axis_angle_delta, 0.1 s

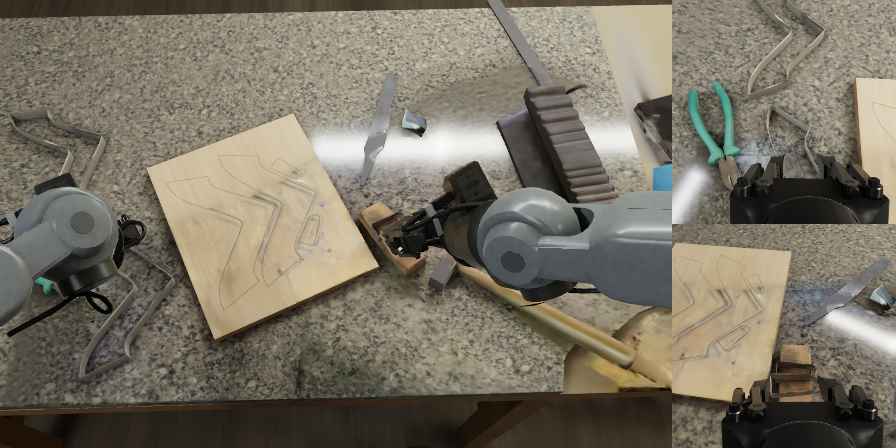R 502 -145 87, 52 23 -82, 40 -92 0, 56. L 566 273 66, 46 14 -88, 32 -95 1, 37. Camera 119 26 856, 46 -9 -88, -19 -98 0

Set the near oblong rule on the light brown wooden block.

right position: -0.3 -0.9 -1.6; rotation: 0.04 -0.02 -1.00 3.1; gripper: 4.3
left position: -1.0 6.2 -0.3; rotation: -0.06 0.15 0.99 14.1; gripper: 5.0
